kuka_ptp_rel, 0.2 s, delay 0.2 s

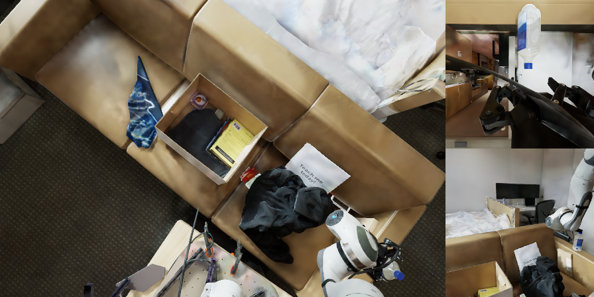R joints -29 27 6 -125 -98 113 151, 454 -418 452, -8 -94 -33, 100 -9 1, 85. Camera 411 292 1505, 6 4 -100, 55 -83 0

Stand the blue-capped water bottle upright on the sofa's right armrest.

PTP_REL {A1 0.12, A2 -0.19, A3 -0.08, A4 -0.23, A5 0.06, A6 0.01, A7 -0.10}
